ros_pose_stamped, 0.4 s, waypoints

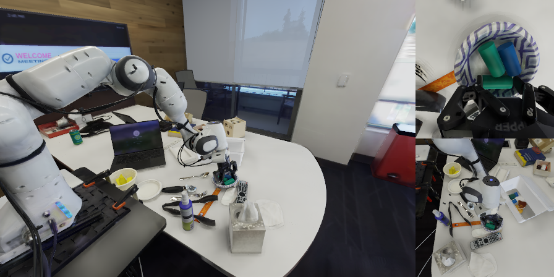R 589 -349 31, 3 -25 -97, 90 -42 14, 69. Camera -55 -627 654, 75 47 -46, 52 -85 -2
pose: {position: {x: 0.5895, y: -0.3489, z: 0.0309}, orientation: {x: 0.840, y: 0.529, z: -0.051, w: 0.114}}
gripper: {position: 0.0694}

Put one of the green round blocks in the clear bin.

pose: {position: {x: 0.5901, y: -0.3488, z: 0.0326}, orientation: {x: 0.839, y: 0.529, z: -0.051, w: 0.115}}
gripper: {position: 0.0700}
